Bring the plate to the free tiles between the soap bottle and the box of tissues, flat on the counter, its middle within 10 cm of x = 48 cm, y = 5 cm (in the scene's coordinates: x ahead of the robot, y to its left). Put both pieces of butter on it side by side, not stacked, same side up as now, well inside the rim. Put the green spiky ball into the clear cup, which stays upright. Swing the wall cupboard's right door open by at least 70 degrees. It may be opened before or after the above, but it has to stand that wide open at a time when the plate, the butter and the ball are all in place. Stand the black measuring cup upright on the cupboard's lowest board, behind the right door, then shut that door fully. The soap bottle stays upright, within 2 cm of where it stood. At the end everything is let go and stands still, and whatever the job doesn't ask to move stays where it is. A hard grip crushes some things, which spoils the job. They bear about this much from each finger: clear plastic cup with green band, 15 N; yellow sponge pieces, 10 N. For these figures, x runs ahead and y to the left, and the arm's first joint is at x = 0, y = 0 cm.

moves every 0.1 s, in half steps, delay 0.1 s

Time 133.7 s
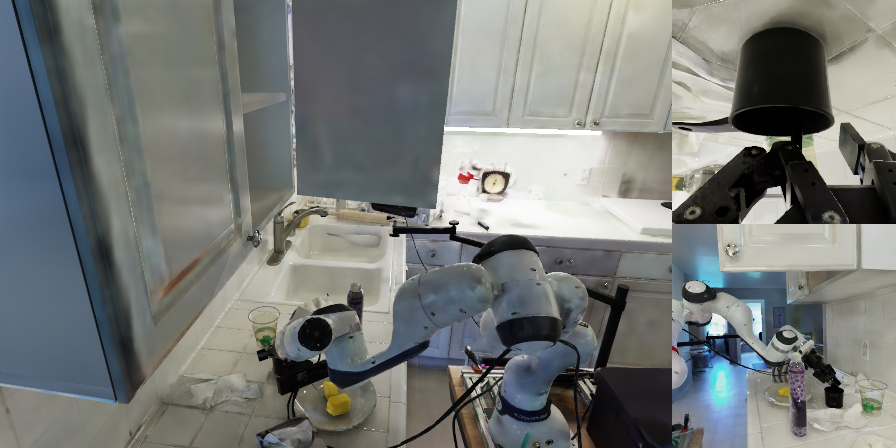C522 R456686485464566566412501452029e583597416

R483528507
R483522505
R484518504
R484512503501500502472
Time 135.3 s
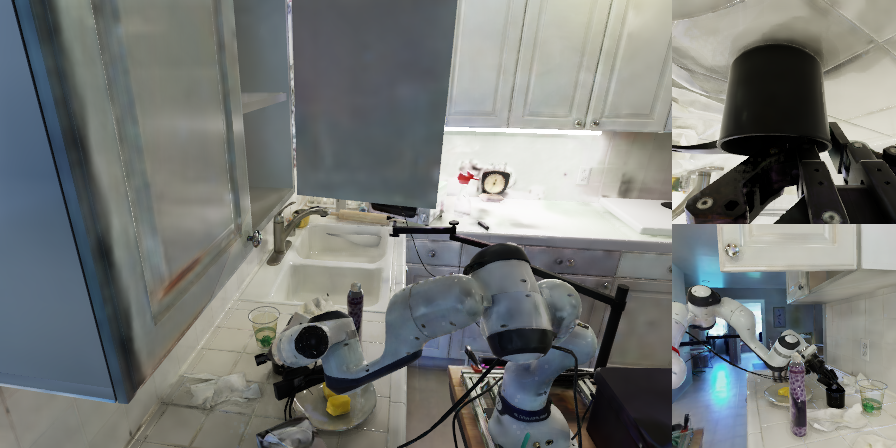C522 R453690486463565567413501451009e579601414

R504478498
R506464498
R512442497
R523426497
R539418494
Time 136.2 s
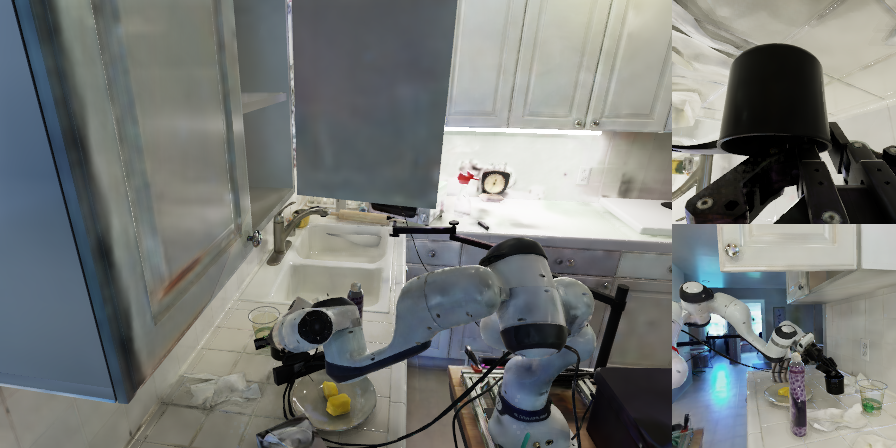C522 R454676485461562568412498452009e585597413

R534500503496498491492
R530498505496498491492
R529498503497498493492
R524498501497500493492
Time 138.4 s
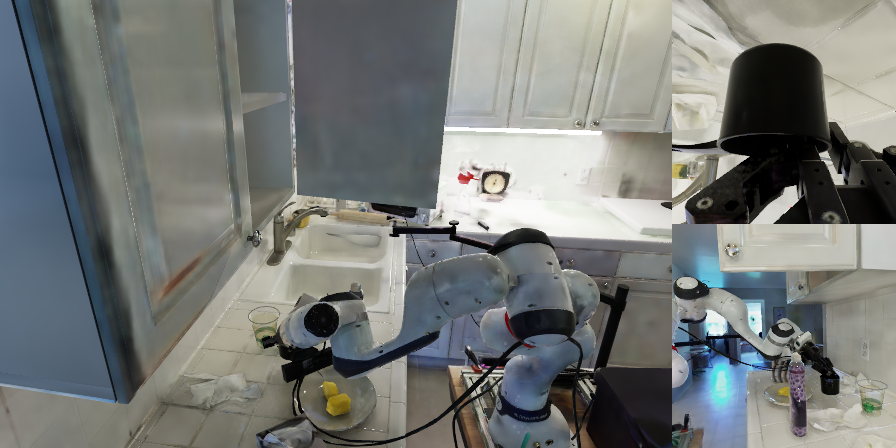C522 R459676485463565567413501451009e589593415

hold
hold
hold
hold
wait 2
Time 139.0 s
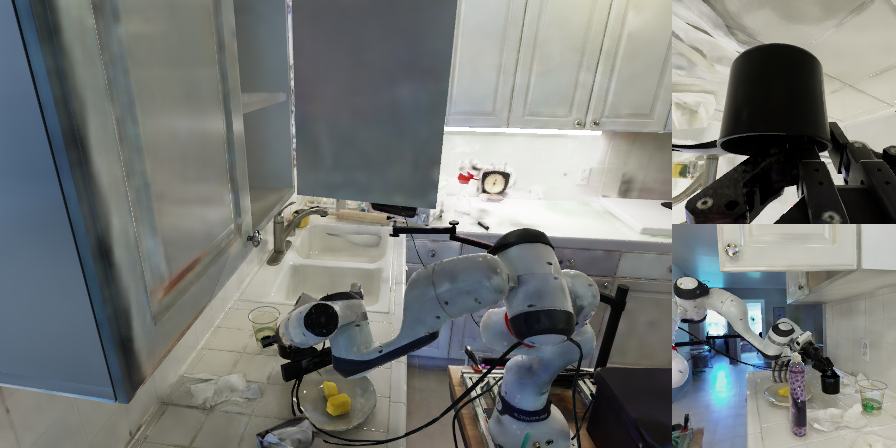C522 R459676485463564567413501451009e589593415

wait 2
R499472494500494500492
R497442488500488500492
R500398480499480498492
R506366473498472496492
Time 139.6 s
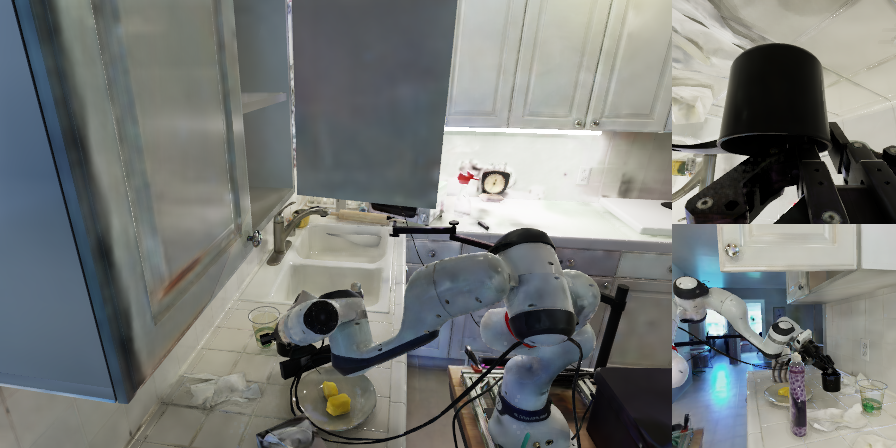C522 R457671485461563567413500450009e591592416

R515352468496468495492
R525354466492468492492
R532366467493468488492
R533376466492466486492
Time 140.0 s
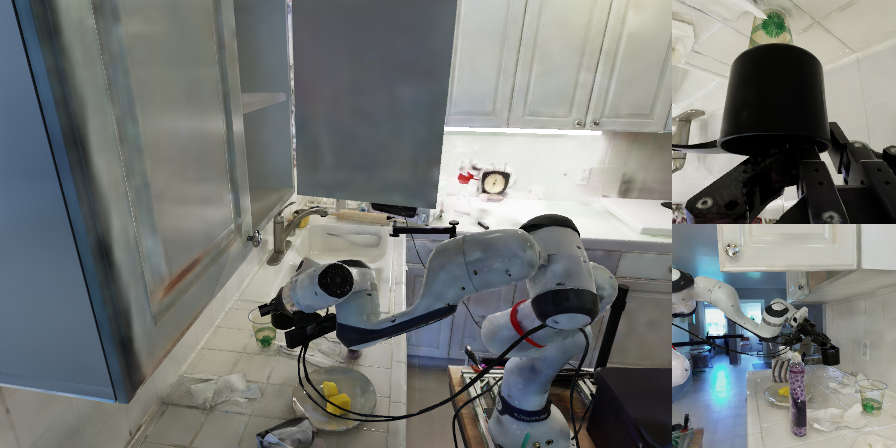C522 R457645481451560563420498440009e602585419

R537382465494466485492
R537386465494466485492
R543390462494468485492
R544390461494468485492
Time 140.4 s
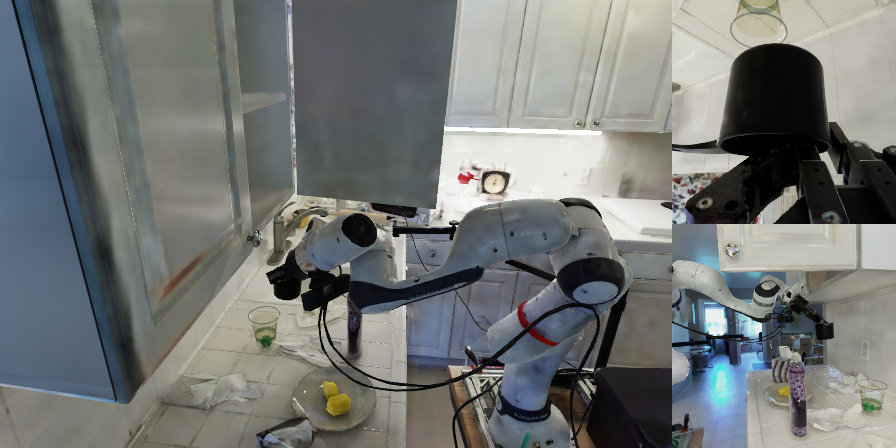C522 R462618475442562554431498427009e617579427

R549390462496468486492
R552390465497468488492
R556388468500468489492
R558388467501468491492
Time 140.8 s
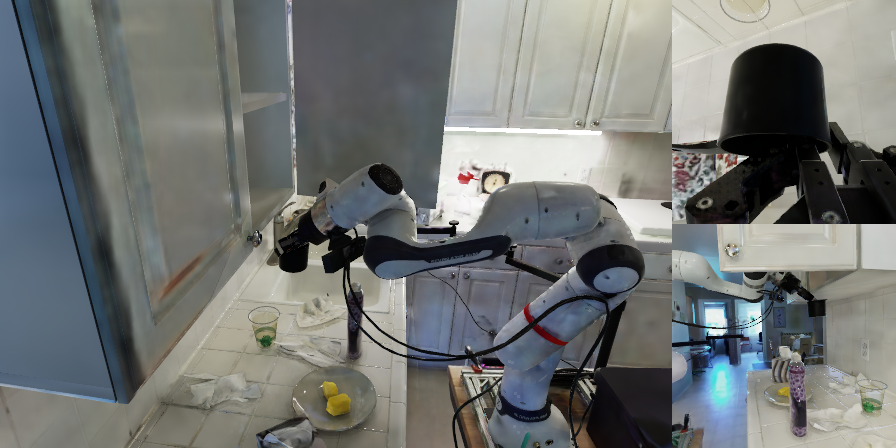C522 R467599469436563545441498419009e626577431

R552388469502466495492
R544388470503464497492
R521388478506462499492
R499386483508458503492
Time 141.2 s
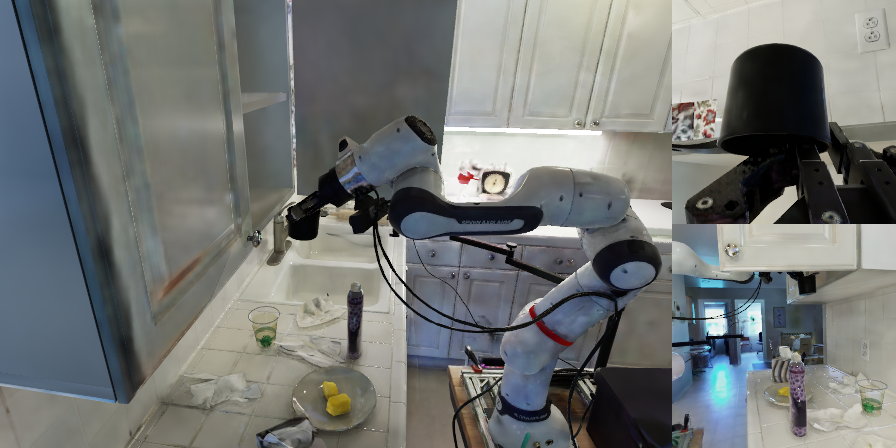C522 R476573462427559534456498410009e634577434

R473408494506460504492
R455430502504464505492
R451472508502474499492
R454504509500482496492
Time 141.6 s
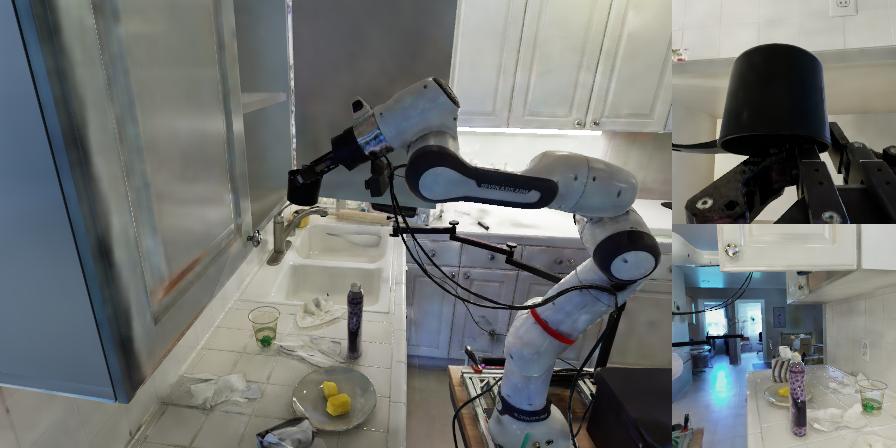C522 R476555460419553525470500405009e635576438

R460524508499486494492
R466532508499490494492
R473532509500492496492
R476532510500492496492
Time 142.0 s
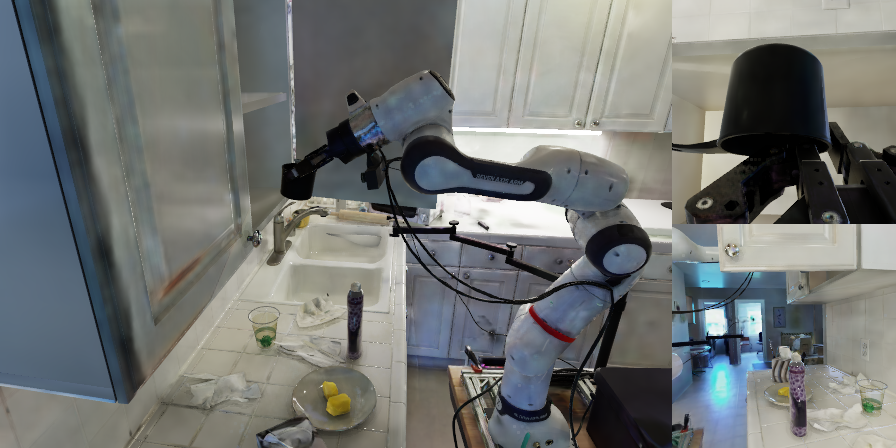C522 R474554459418553522473500404009e633575441

R479528511500494496492
R484522509
R493512505
R502504499
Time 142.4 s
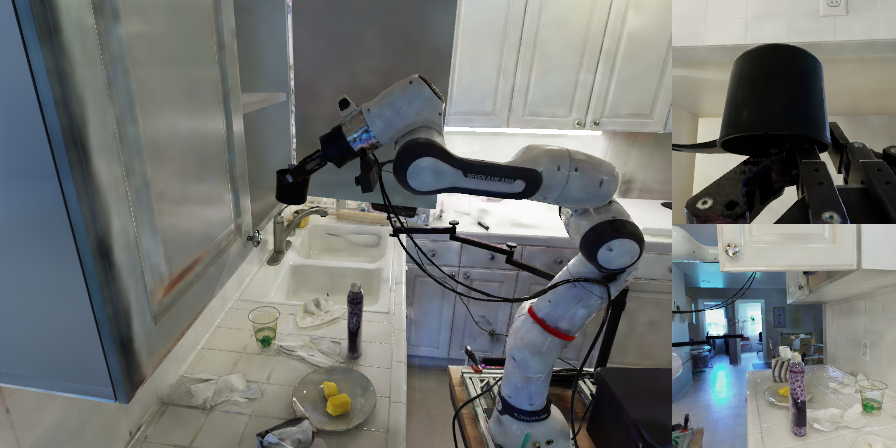C522 R471558461419555520476500403009e631574443

R506500499
R508498499
R509498501
R508500503
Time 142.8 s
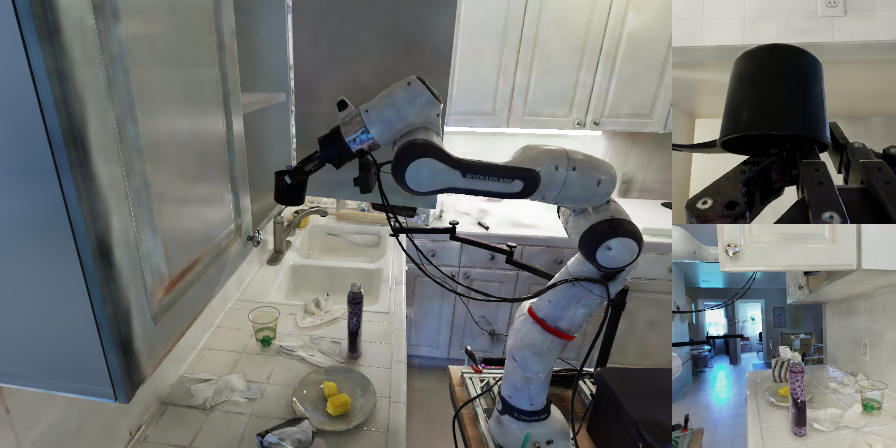C522 R470558461419555520477500403009e631574443

R508500503
R506502504
R503504503
R503504501
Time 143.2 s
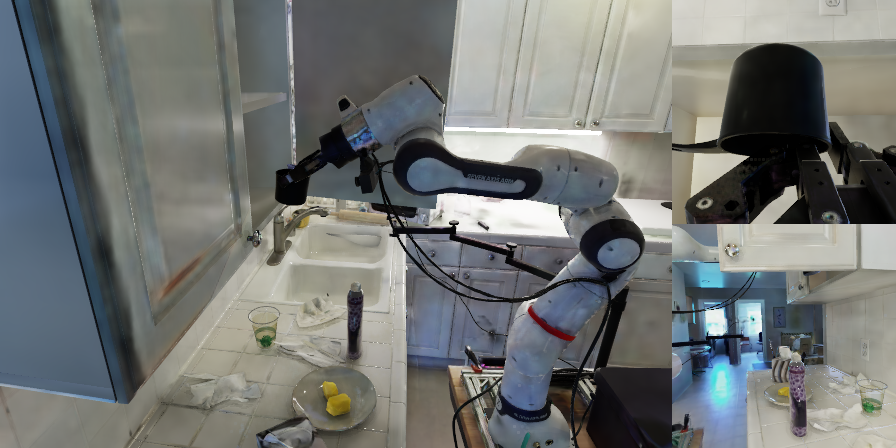C522 R471557461419555520476500403009e631574443

hold
hold
hold
hold
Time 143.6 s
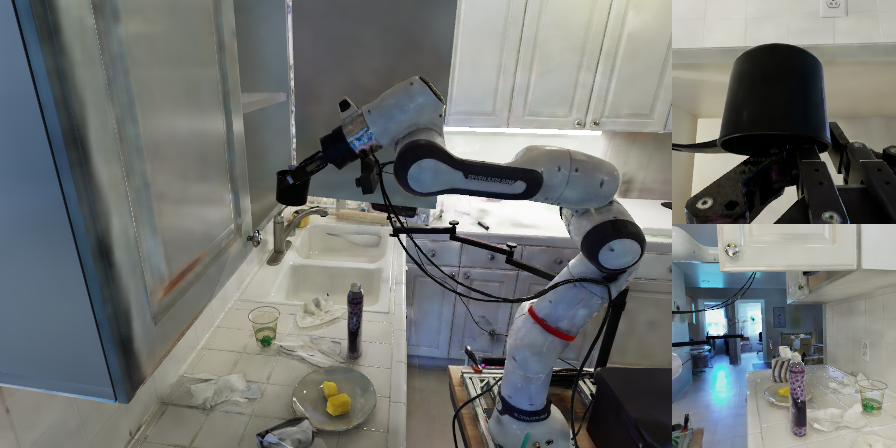C522 R471558461419555520476500403009e631574443

R471504508
R443508514
R415510519
R392510522
R383504522
R400496516
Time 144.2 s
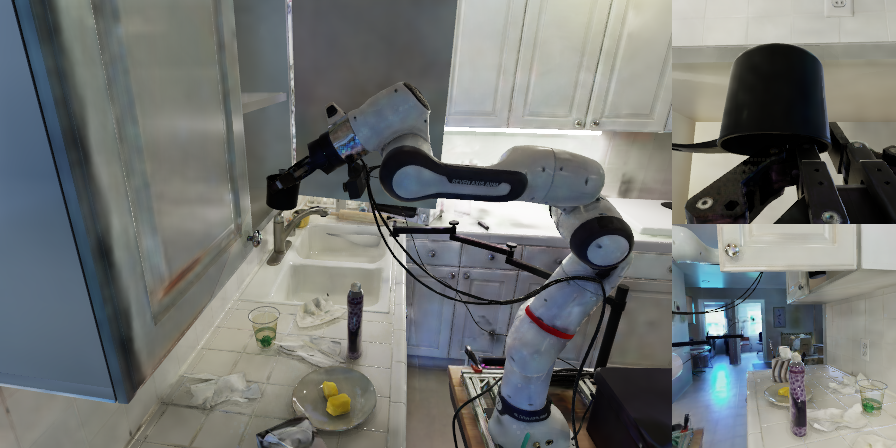C522 R462562464420556521476502403009e624573446

R408492513
R420488510
R426488510
R434488509
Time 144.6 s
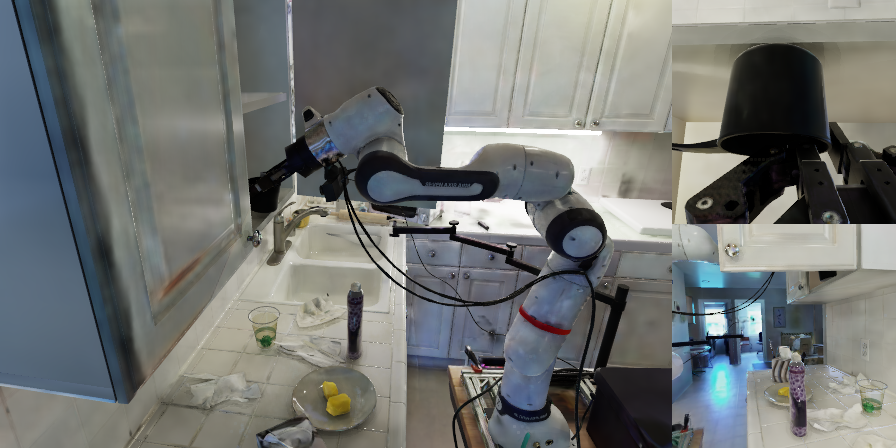C522 R453563465420556521476502403009e616572450

R440490508496500502492
R453488507
R463492505497500499492
R469498504496502495492
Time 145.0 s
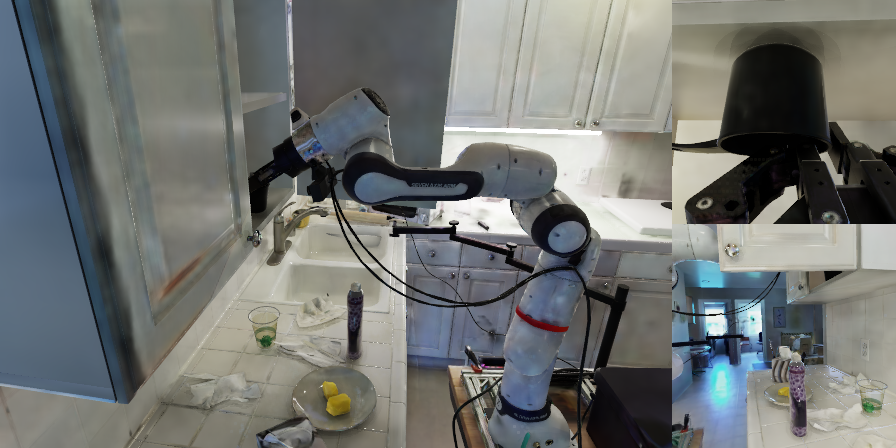C522 R446564466419556520477501403009e609573454

R474504505497502493492
R474506505496502491492
R475508507496502491492
R476504506494502492492
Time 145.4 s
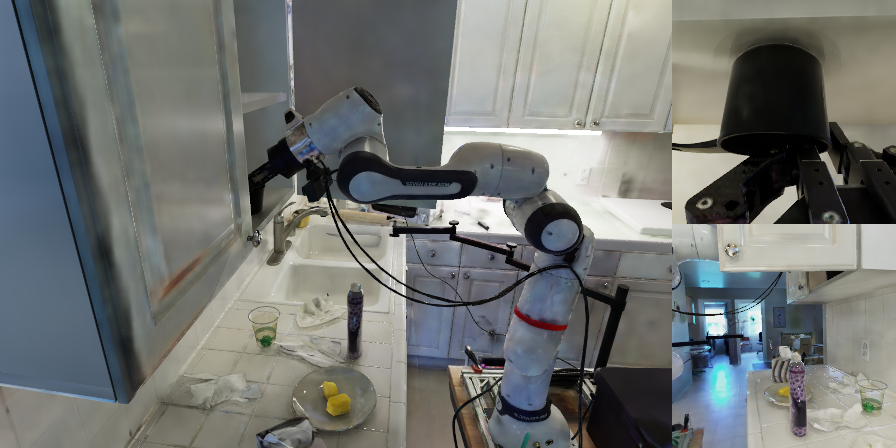C522 R445565466421558520477502403009e607573455

R480500504496502495516
R484500503496502495516
R486500504497502497515
R488500503498504496506
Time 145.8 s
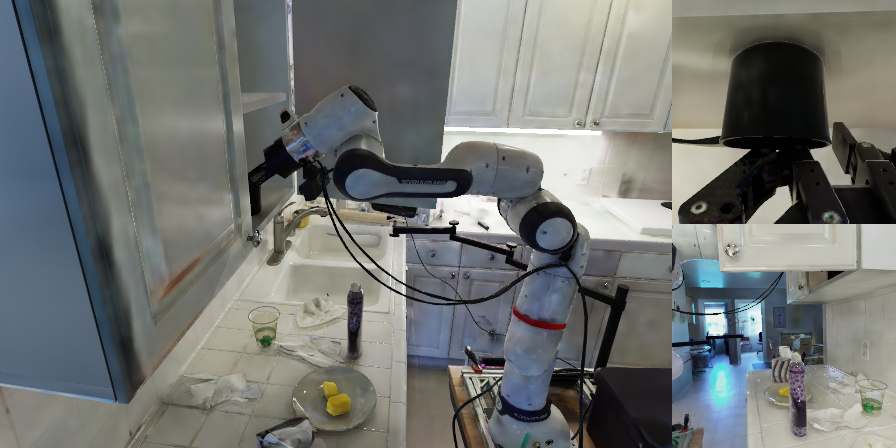C522 R443566467422559519477501403022e605573457

R490498502
R489498500
R492498501
R494498501
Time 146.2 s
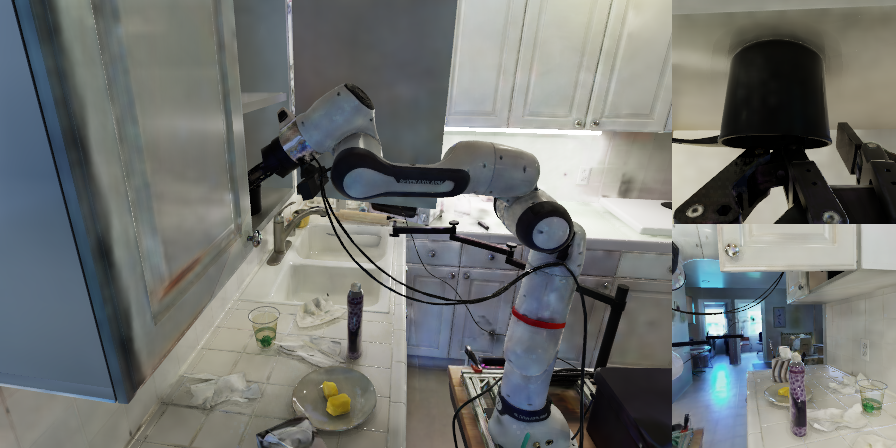C522 R443566467423561520476501403025e603574458

hold
hold
R503502497
R503502497
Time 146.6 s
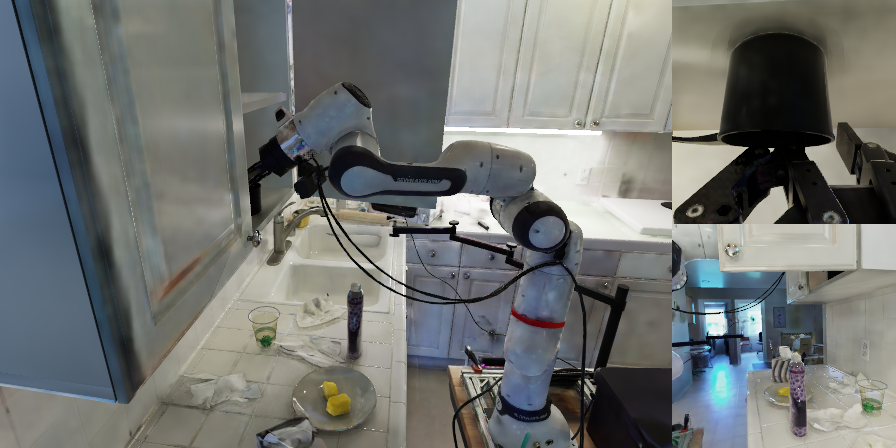C522 R442565467423561520475500403025e602574459

R504502498
R504502500
R504502500
R504502500
R504502500
R503502503
R503502503
R503502503
R503502503
R503502503
R505502502
R504502500
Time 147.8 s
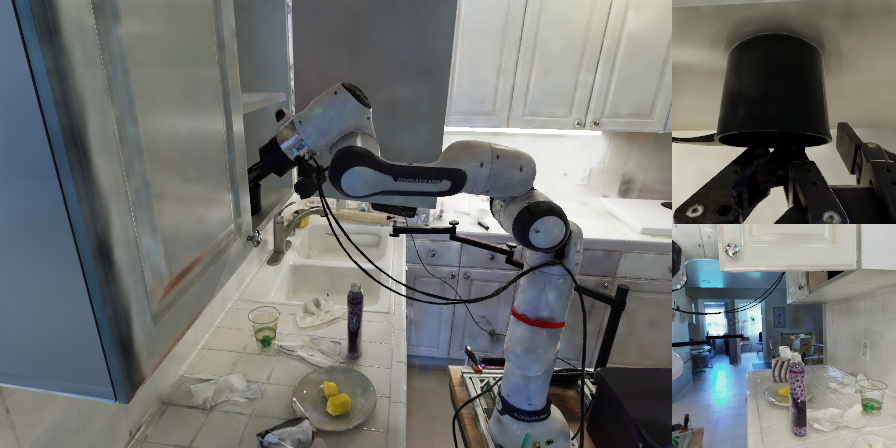C522 R442565467423561520476501403025e602574459

hold
hold
hold
hold
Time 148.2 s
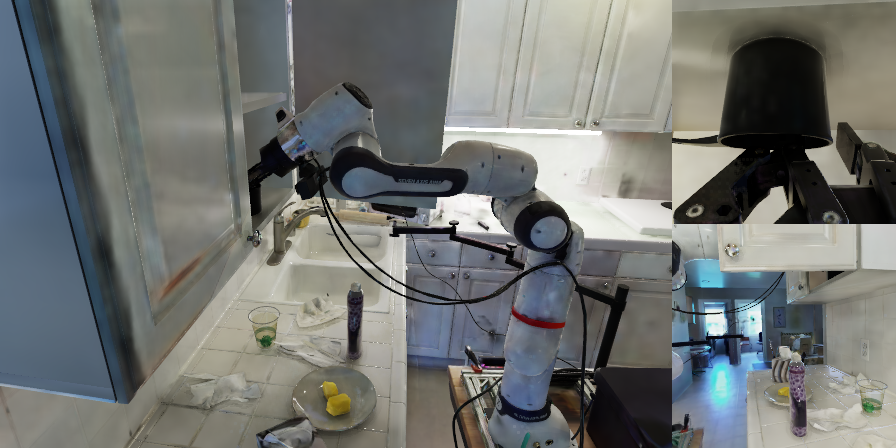C522 R442566467423561520475501403025e602574458

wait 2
R509484496
R521470493
R535458490
R544450486
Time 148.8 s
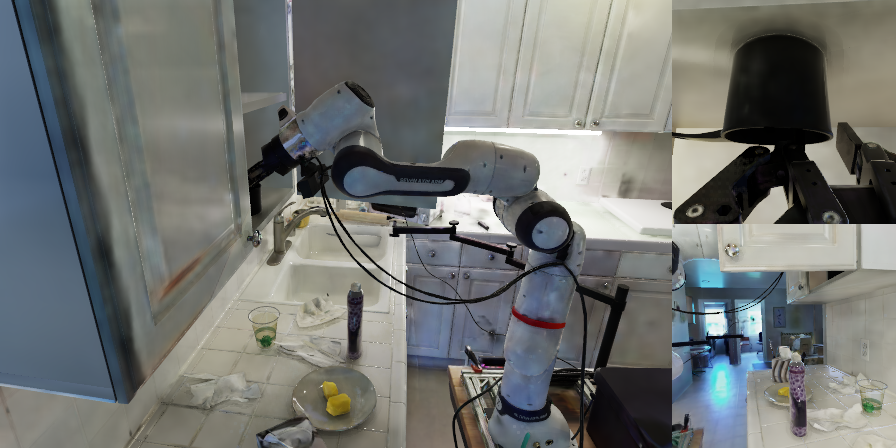C522 R444563467423560521475501403025e604573457

R563452480499496498500
R576456474499492498500
R577466476500492496500
R586480477502492495500
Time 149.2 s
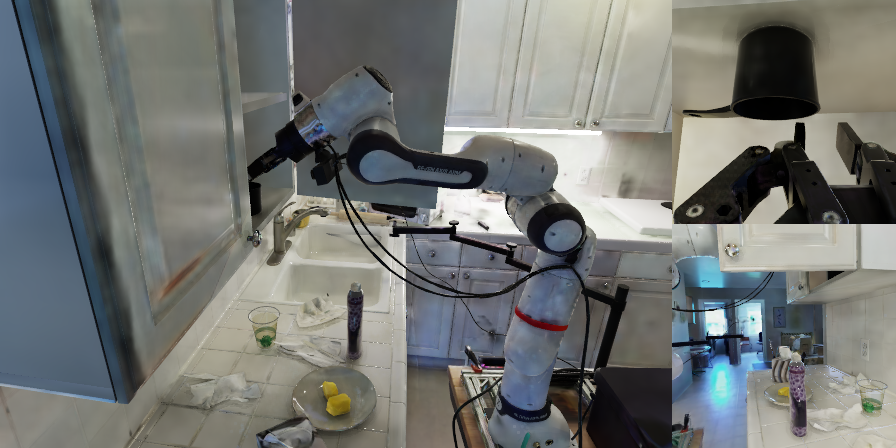C522 R452556464422559520475499403025e609573454

R592490476504490494500
R597496474505488496500
R576502480505490496500
R580504479505490496500
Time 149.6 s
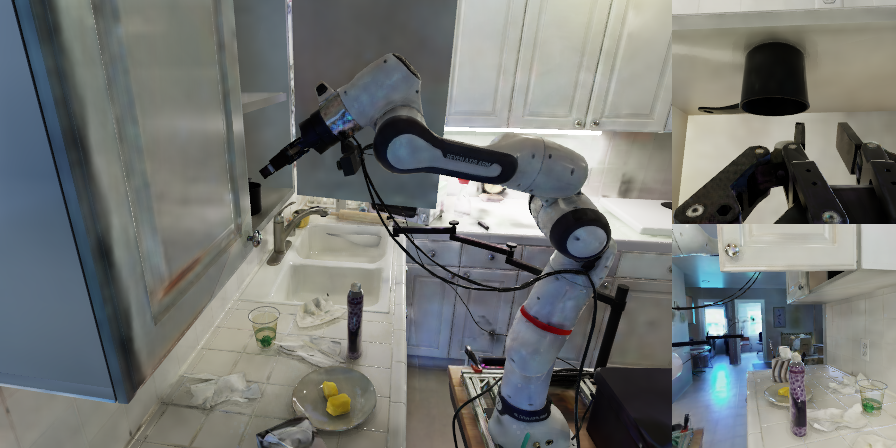C522 R464552461422560518478499403025e620572449

R582506478505490496500
R589506475504488494500
R571506478504490494500
R578506478505488496500
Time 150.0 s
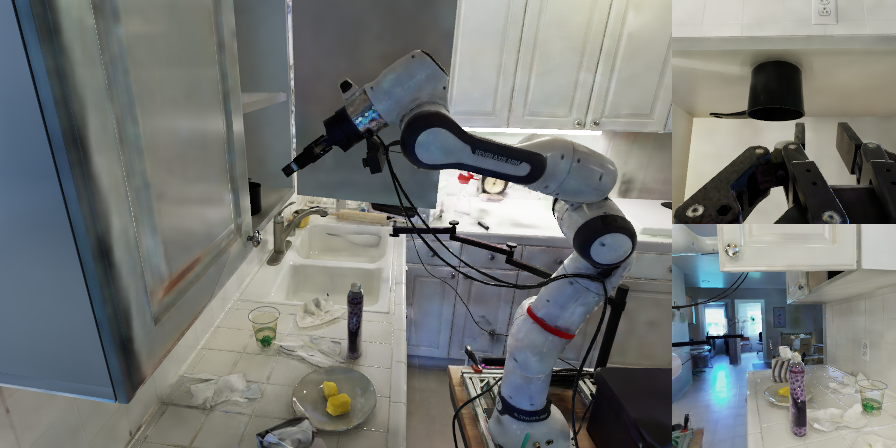C522 R478551459422560516480500402025e631574445

R579506477505486496500
R589508475505484496500
R570508477505486496500
R573508478505486496476
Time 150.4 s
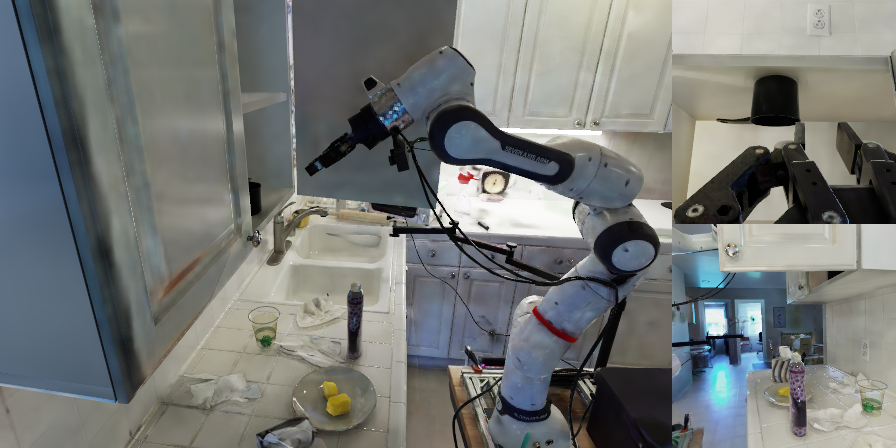C522 R490550457422560514484501401025e641576442

R577508476505486496476
R585508475505484496479
R567508478505486496489
R571508478505486496500
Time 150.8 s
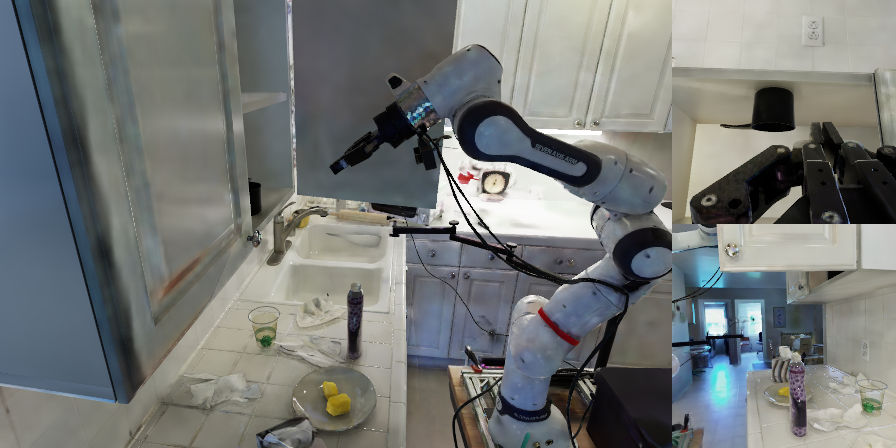C522 R500549456422561512487502401001e649579441

R574508479505484496500
R583508480505482496500
R566506481506484498500
R570506481506484498500
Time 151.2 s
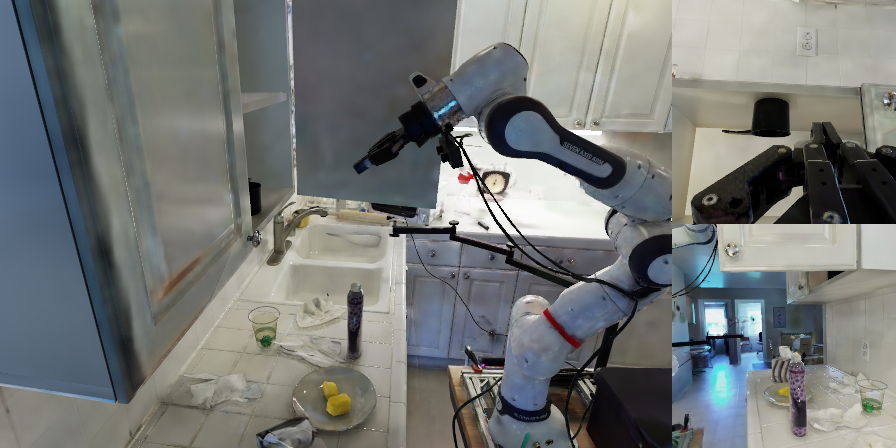C522 R513549455421561508491502400000e659583441

R573508482506482498500
R582508483506482498500
R565506483506484498500
R568506486506482498500
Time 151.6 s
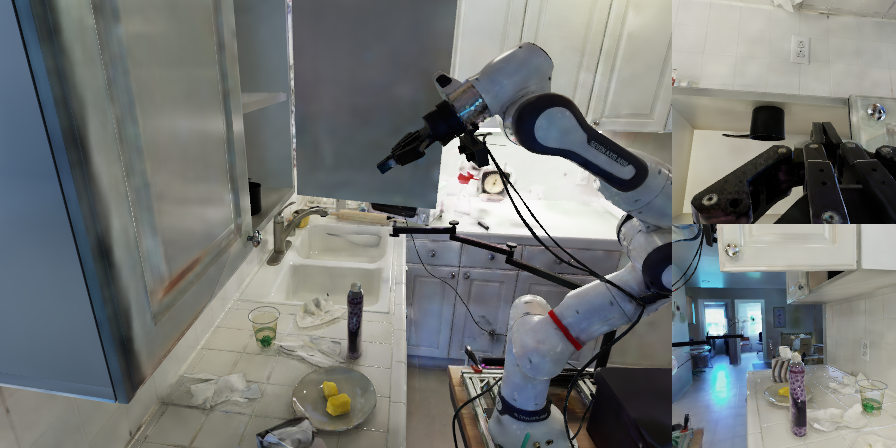C522 R524549455421561506495502400000e666587442

R571506489506482498500
R581506492506480498500
R563504490506482498500
R565504494506482498500
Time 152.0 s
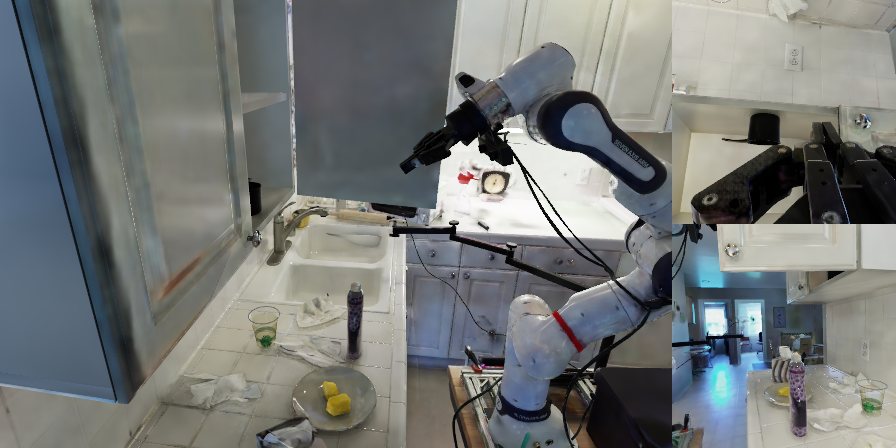C522 R535549456421562502500503400000e673592444

R568504497506480498500
R577504502506480498500
R560502498506482499500
R562502504506480499500
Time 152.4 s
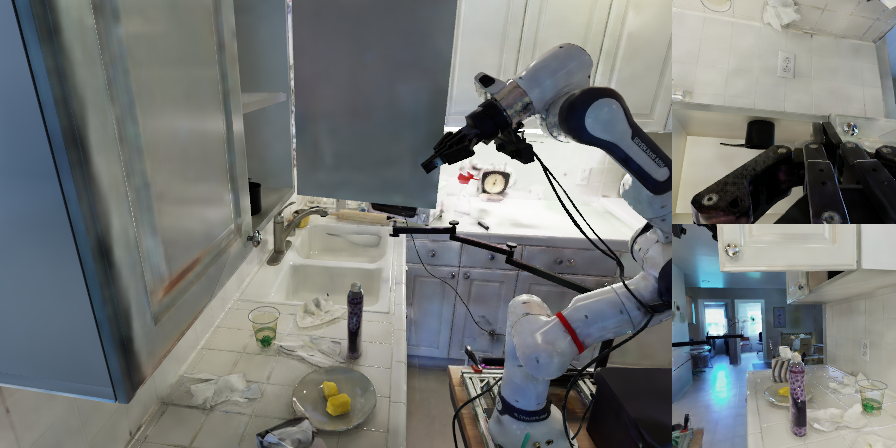C522 R547550459422562497505503400000e679597447

R564504512506480499500
R571504520506478499500
R556500513506482499500
R555500518507480501500
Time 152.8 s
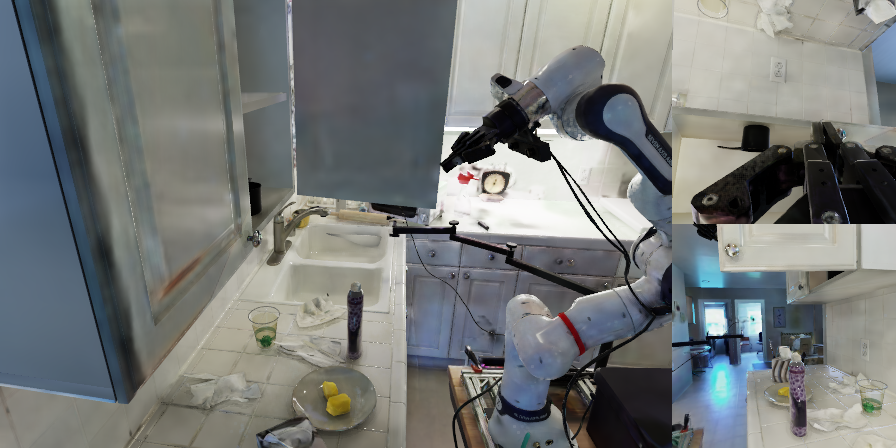C522 R558550463422562492512502401000e684601450

R557502526509480501500
R562504539509478501500
R547500530509482501500
R546498537509482501500
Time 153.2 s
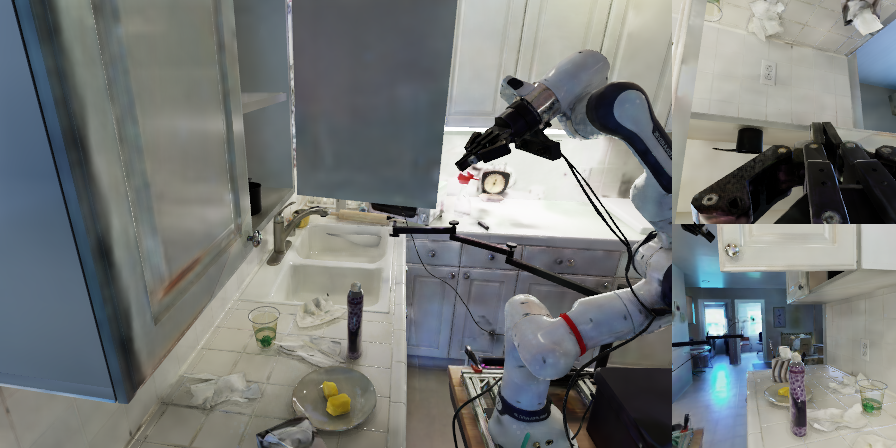C522 R567552468422561485520501402000e688605454

R546498546509480501500
R551498559509478501500
R539494546509482501500
R533492553509480501500
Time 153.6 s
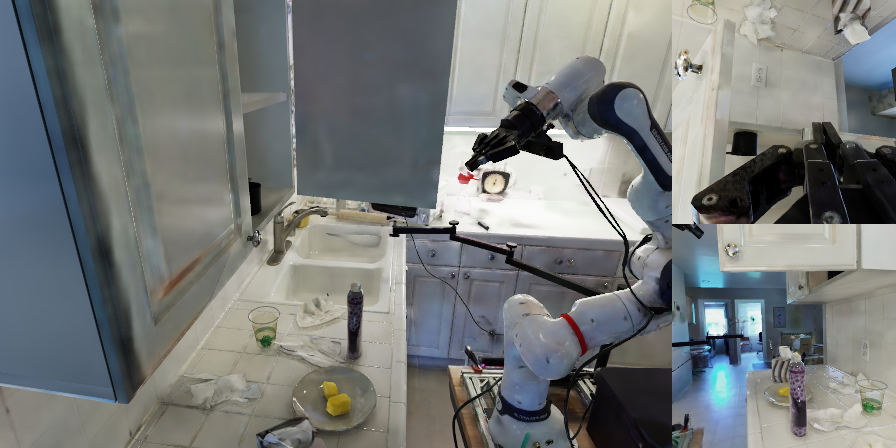C522 R575554476423560478528501404000e690609460

R530494559510478502500
R529494573510474502500
R522492556510478502500
R509492561508476503500
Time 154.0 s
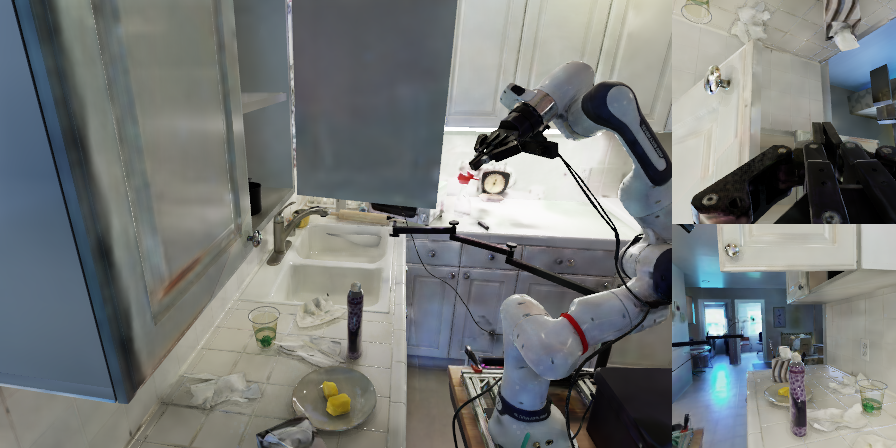C522 R580556486425559469538500407000e691610468

R498494566506474504500
R492496573506474504500
R474498576506470504500
R455496573506468504500
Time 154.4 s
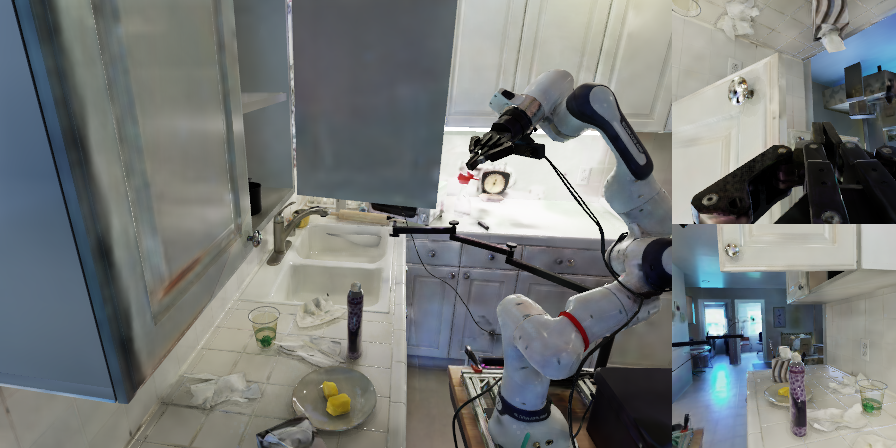C522 R580559498428555457550499414000e688611480

R444494567506470504500
R428494557506472504500
R426492547506474504500
R429490537509478505500
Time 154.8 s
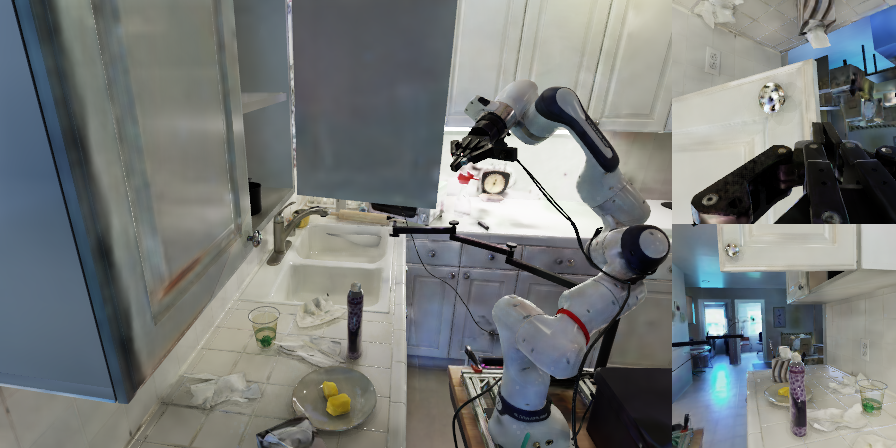C522 R571562507435551444564497423000e683610492

R439486530509482505500
R455480521510488504500
R463476516510492504500
R468476511510494504500
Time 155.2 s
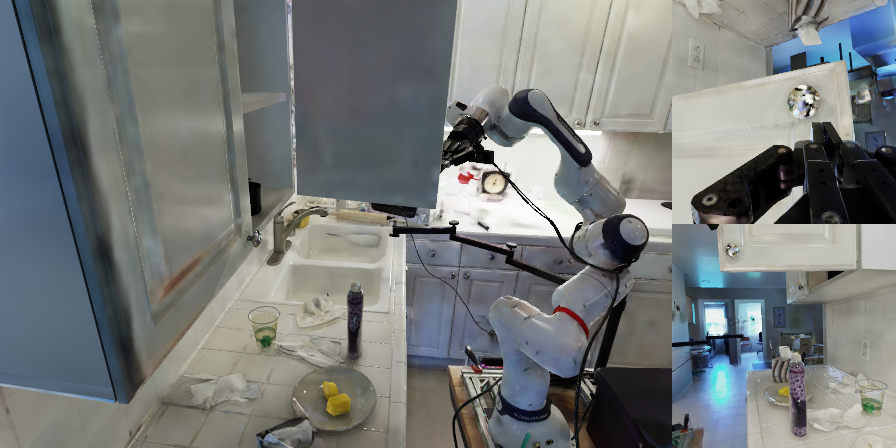C522 R564564510440549437570496429000e677608500

R470476511510496504500
R472476510510496504500
R471476508509496505500
R471474508509496505500
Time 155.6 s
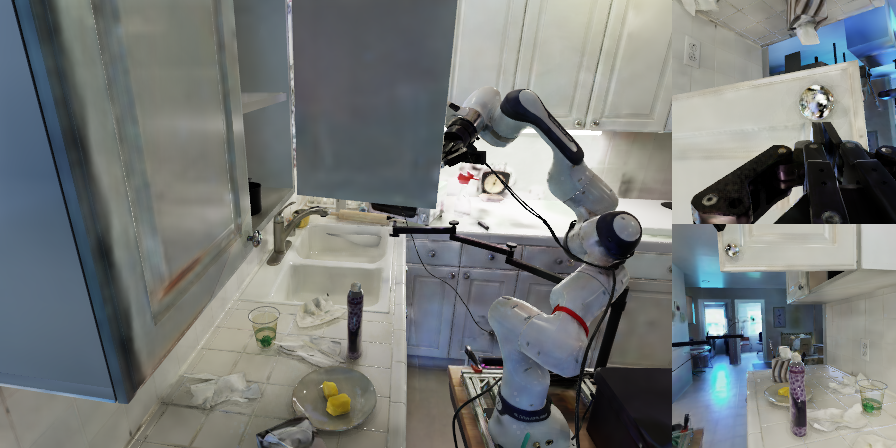C522 R561565511441549436572496431000e675607502

R471474508509496505500
R471472508509496505500
R476472506509498505500
R483470505509500505500
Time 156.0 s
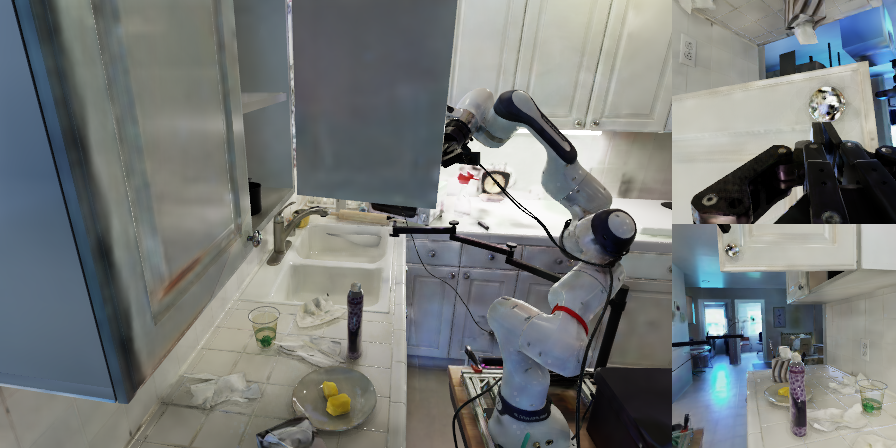C522 R558566511443549434574496433000e673607504

R486468504509500505500
R491468504511502506500
R491468504511502506500
R490470502510502504500
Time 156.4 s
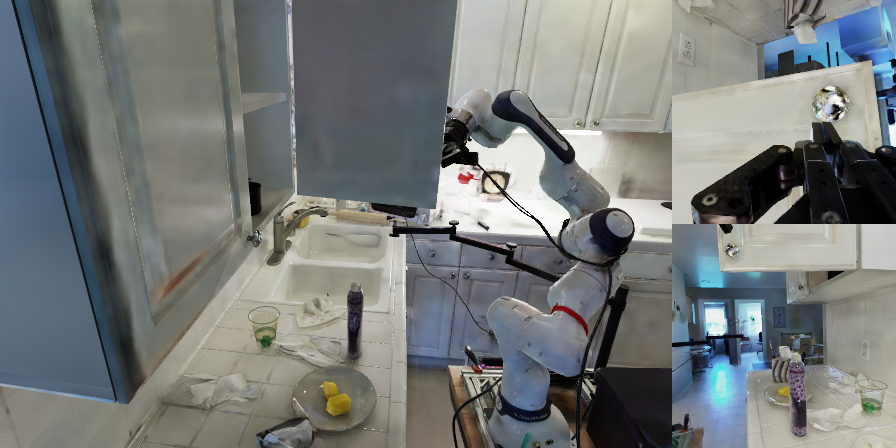C522 R558566512443549434574496433000e672606504

R489474500508502503500
R492480497507500501500
R495490498
hold
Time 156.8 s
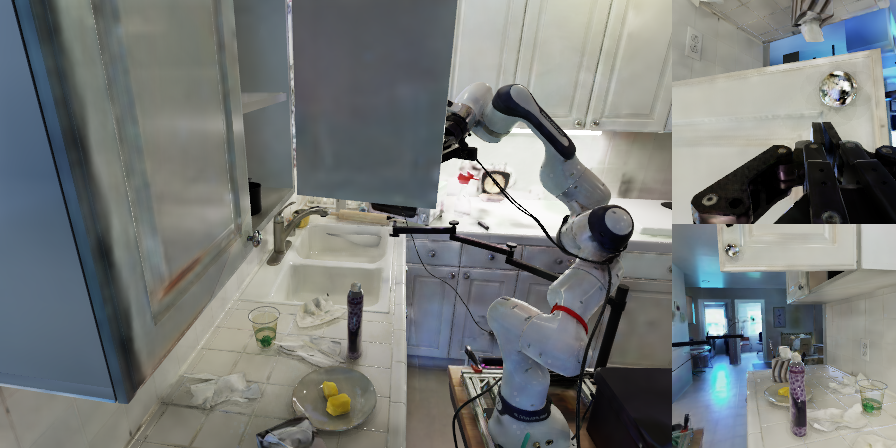C522 R556562512441550436574500433000e670604503

R506504499
R509506501
R509506501
R507504501
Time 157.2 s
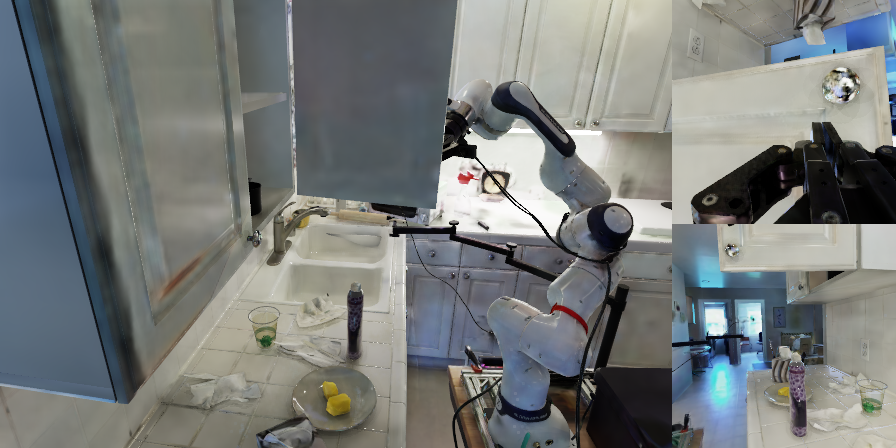C522 R556561512442551437574501433000e669602503

R504504500
R502504499
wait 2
R501502497
R500502496
R500502496
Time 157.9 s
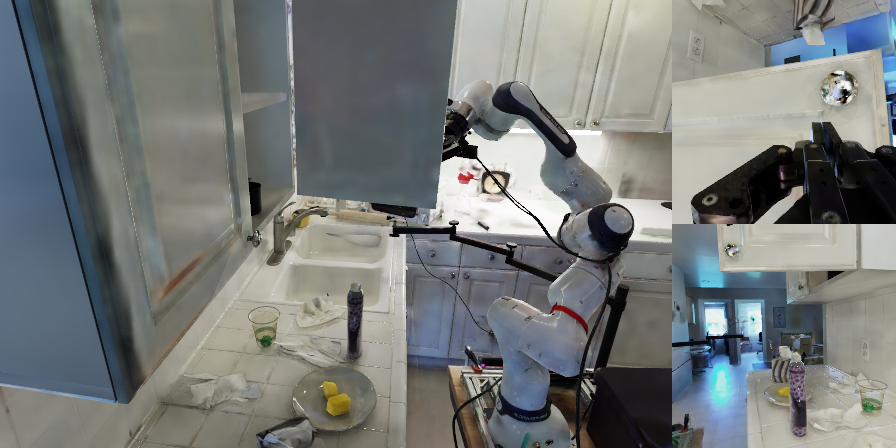C522 R556562513442551437574501432000e670602502

R500502496
hold
hold
hold
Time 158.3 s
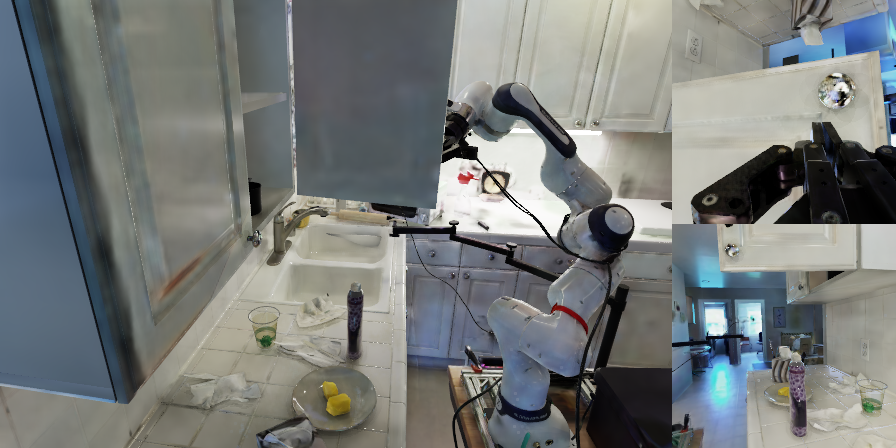C522 R557562512442550436574500433000e670603503

R497496499
R497496499
R490496481500498500500
R483494460500494500500
R480494448500498500500
R477496447500504500500
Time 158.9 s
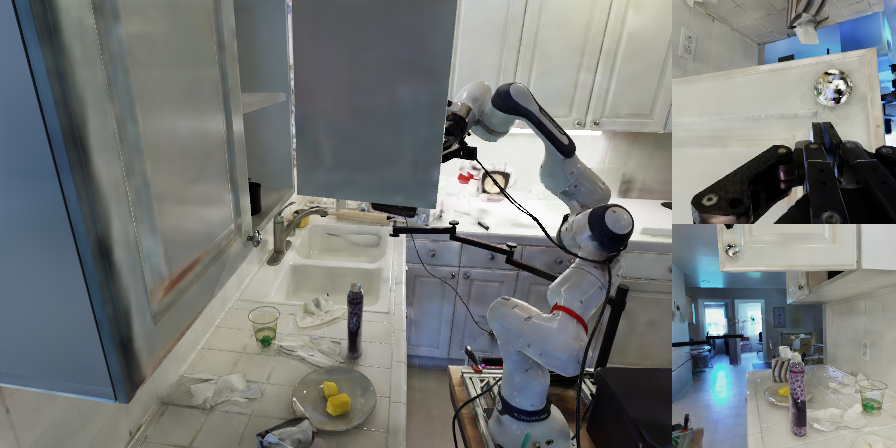C522 R556562508444551434576501436000e670603502

R478498448498512501500
R481500450497516499500
R480504439497520499500
R475506426497524499500
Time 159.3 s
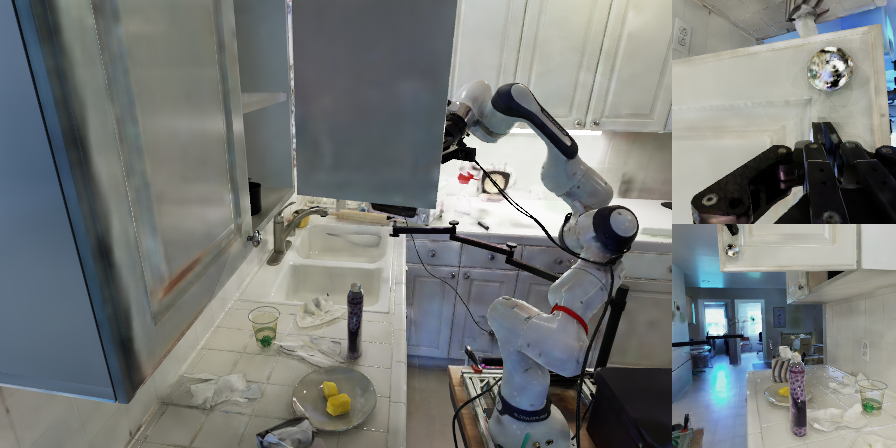C522 R552561501442550436575502434000e672603500

R475506432497522497500
R467508427497524497500
R461508428497524497500
R454508424497526497500
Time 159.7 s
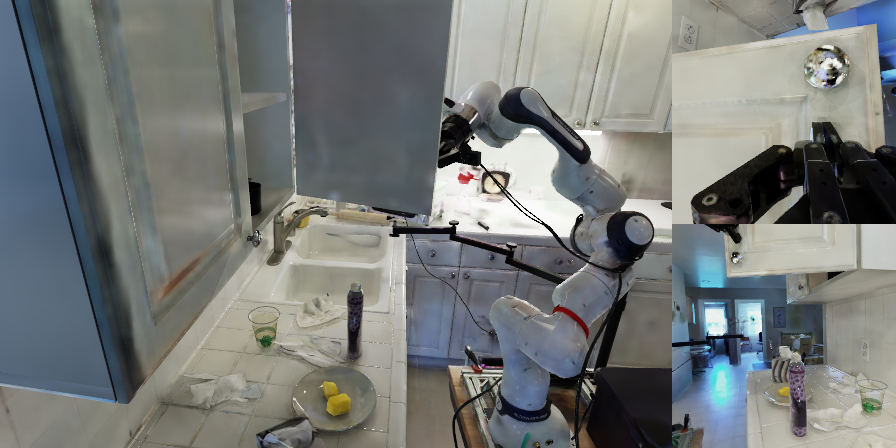C522 R549561490437550441569502428000e676602494

R463508440497522497500
R457510440497524499500
R450508443497524499500
R443508437497526499500
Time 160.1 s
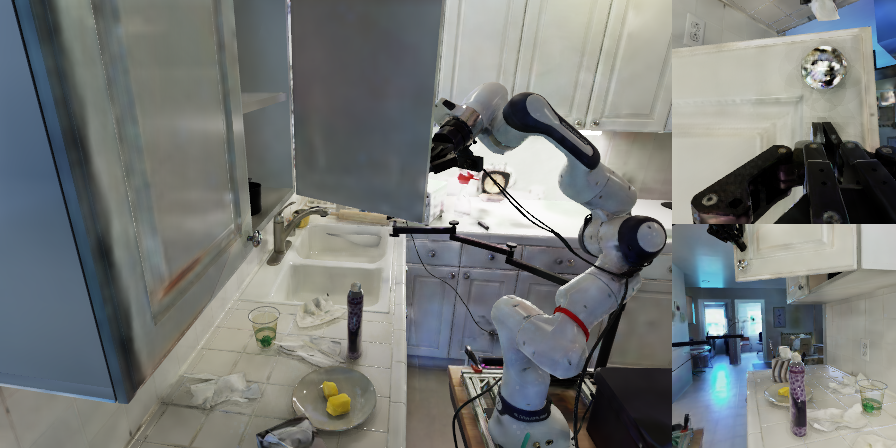C522 R543561478432550446563502422000e678601488

R450508449498524496500
R442508451498524496500
R433506455498526496500
R421504451498528496500
